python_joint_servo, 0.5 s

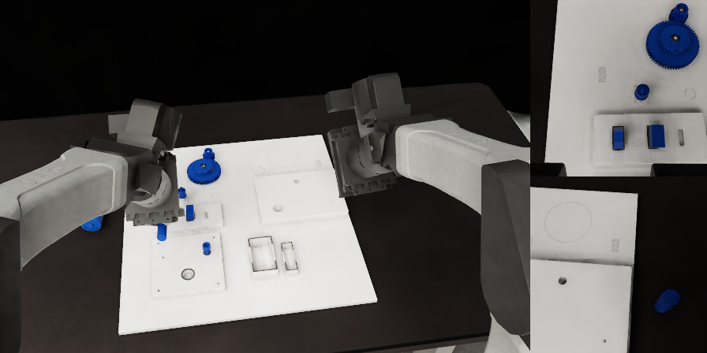R joints 3 99 70 -20 0 -1, 427 -224 83, 64 4 -77, 7 -100 0, 30. L joints -25 108 80 -27 -13 -18, 420 81 75, 61 -3 -80, -5 -100 1, 11. Camera -121 10 706, 69 -12 -71, -16 -99 0
right.servo_j([0.056, 1.735, 1.215, -0.354, -0.007, -0.010])
right.gripper.move(0.030)
left.servo_j([-0.440, 1.884, 1.398, -0.468, -0.228, -0.323])
left.gripper.move(0.011)

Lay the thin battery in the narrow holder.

right.servo_j([-0.040, 1.811, 1.313, -0.367, -0.002, -0.003])
right.gripper.move(0.031)
left.servo_j([-0.776, 1.959, 1.569, -0.731, -0.390, -0.674])
left.gripper.move(0.000)
